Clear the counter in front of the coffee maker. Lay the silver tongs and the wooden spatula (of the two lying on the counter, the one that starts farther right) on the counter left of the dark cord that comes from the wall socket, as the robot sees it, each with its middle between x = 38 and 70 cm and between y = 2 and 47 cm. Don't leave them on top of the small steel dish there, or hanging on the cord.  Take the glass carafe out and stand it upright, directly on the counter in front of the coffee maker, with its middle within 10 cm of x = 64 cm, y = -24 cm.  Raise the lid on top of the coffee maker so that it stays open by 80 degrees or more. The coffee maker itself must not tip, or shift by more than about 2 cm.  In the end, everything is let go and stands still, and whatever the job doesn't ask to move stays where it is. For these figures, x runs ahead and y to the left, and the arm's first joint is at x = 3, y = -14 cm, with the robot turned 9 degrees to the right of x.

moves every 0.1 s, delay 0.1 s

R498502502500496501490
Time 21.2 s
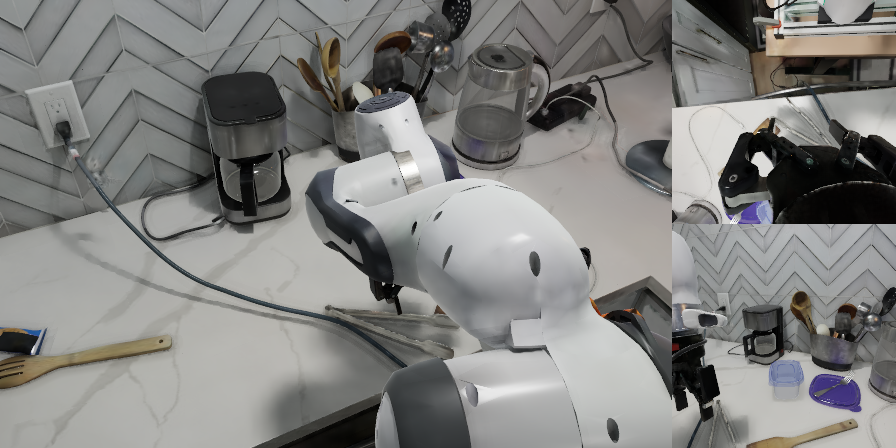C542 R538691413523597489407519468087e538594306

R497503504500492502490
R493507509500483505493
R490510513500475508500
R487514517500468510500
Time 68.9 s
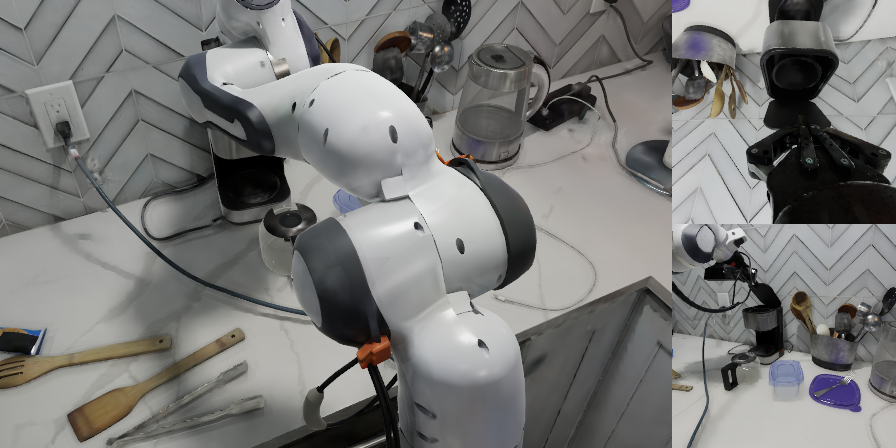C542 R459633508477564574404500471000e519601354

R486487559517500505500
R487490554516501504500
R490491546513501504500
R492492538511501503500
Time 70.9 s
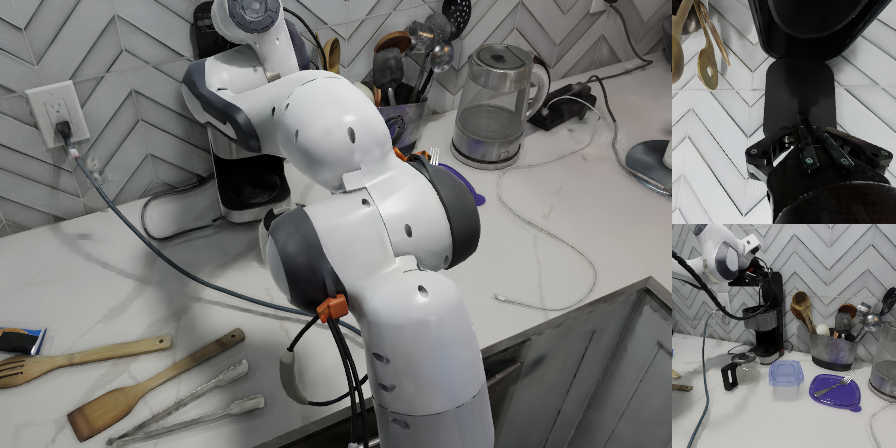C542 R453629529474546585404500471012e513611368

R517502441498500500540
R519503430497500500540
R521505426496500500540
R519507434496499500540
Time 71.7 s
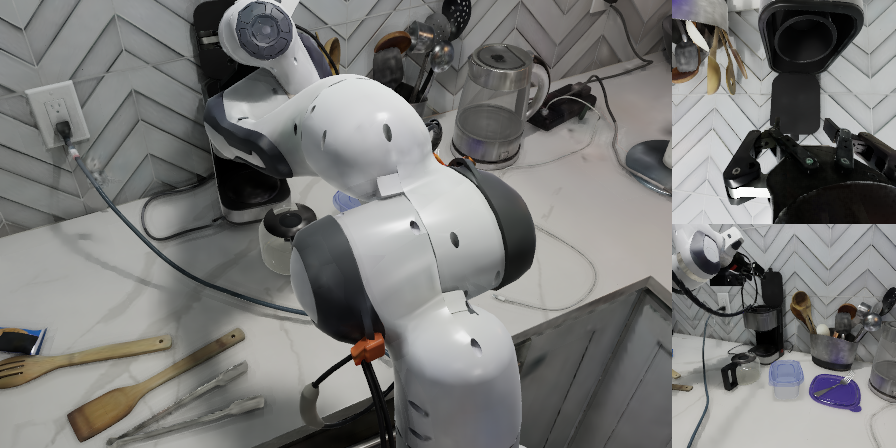C542 R460628509475546585404501472081e521600352

R503508484498499500506
R502506486
R502505487
R502504488
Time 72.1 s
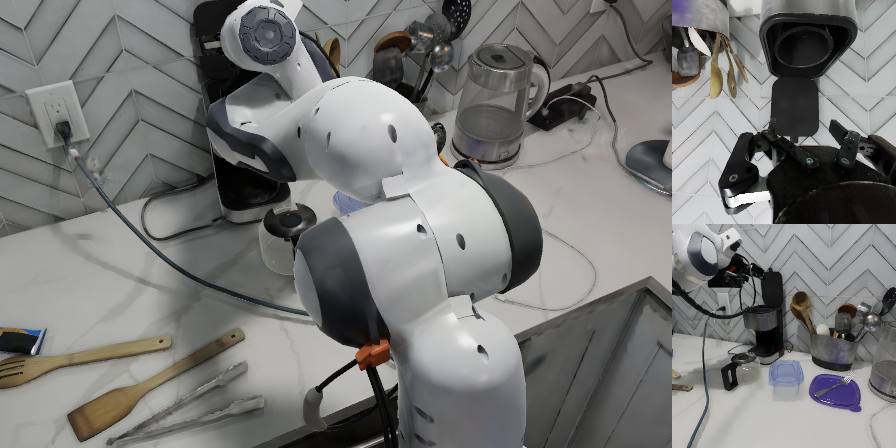C542 R460629507475546585404501471087e522599350

R502502491
R502501494
R501501498
hold
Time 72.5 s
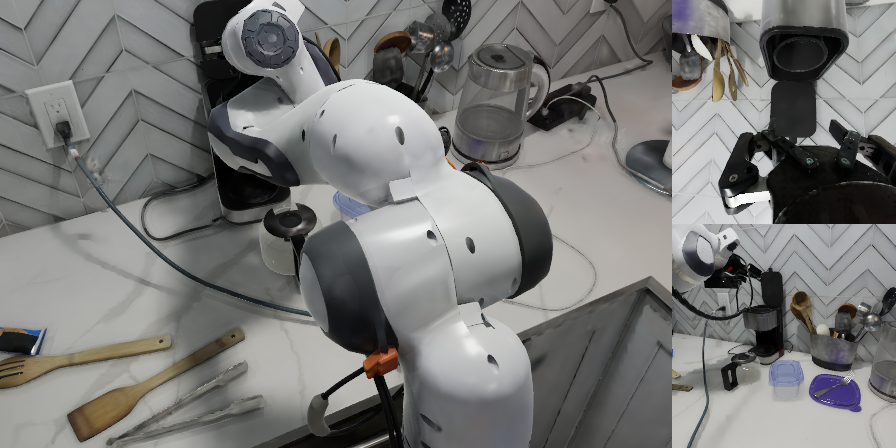C542 R461630504474547584404500471087e523598348

R499501502
R499500503
R499499503
R499499503
R499499503
R499499503
R499499503
R499499503
R499499503
R499499503
R499499503
R499500503
R499500502
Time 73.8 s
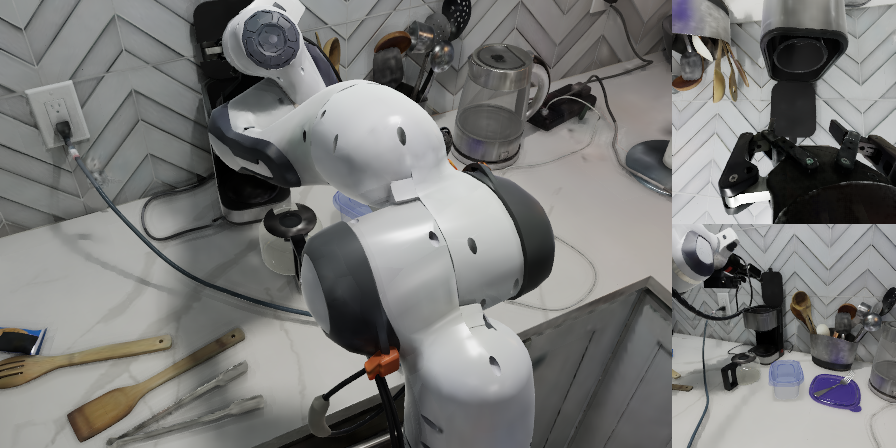C542 R461630504474547584404500471087e523598348

hold
hold
hold
hold
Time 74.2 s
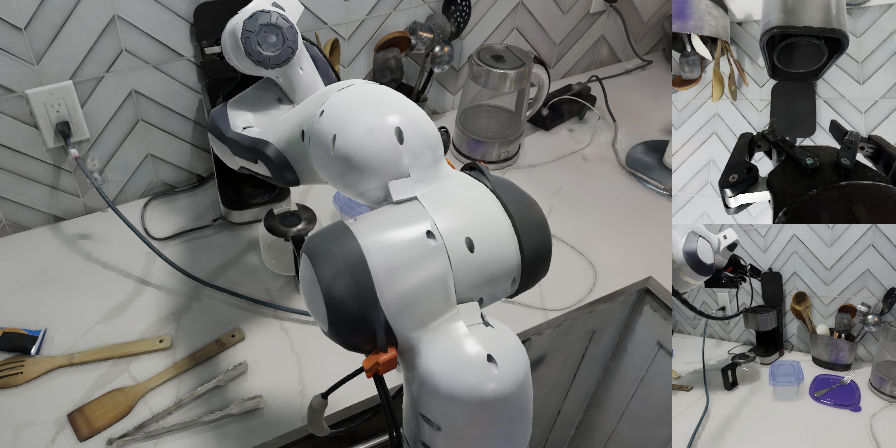C542 R460630505474547584404500471087e522598348

hold
hold
hold
hold
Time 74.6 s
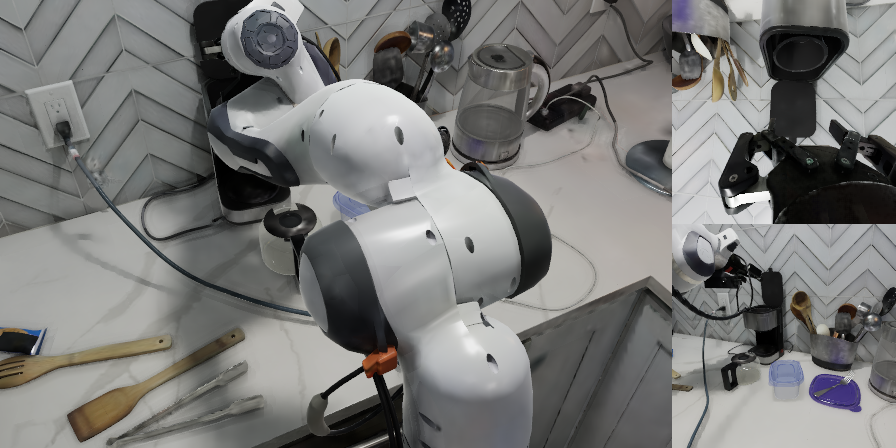C542 R460630505474547584404500471087e522598348

hold
hold
hold
hold
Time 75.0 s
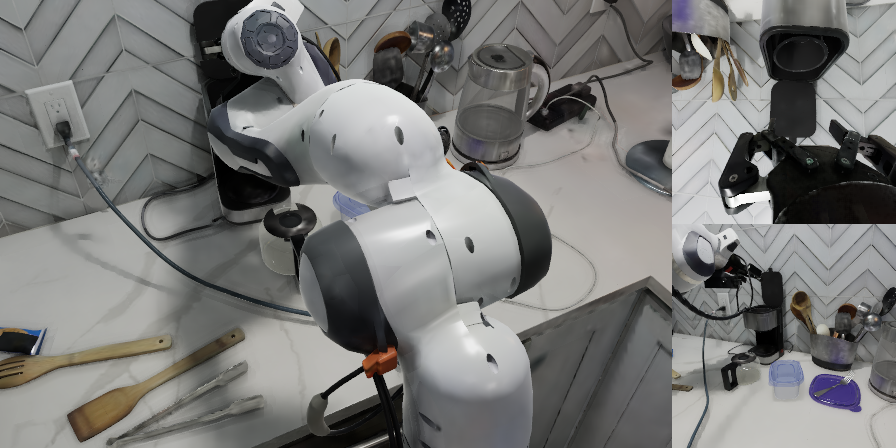C542 R460630505474547584404500471087e522598348

hold
hold
hold
hold
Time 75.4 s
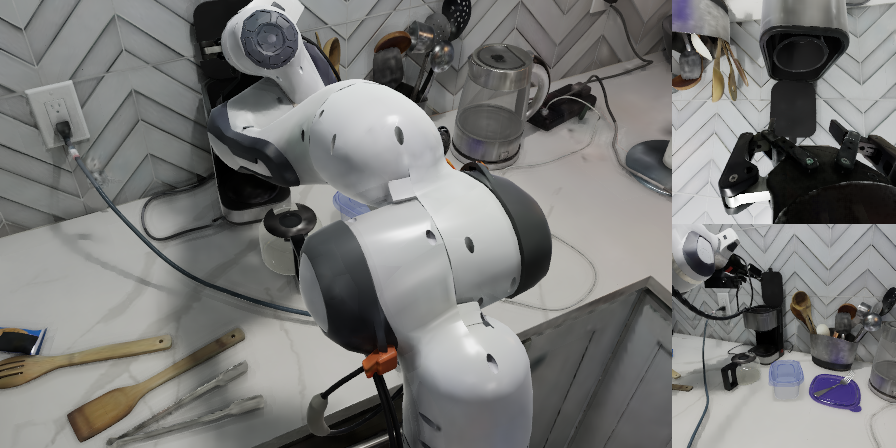C542 R460630505474547584404500471087e522598348

done
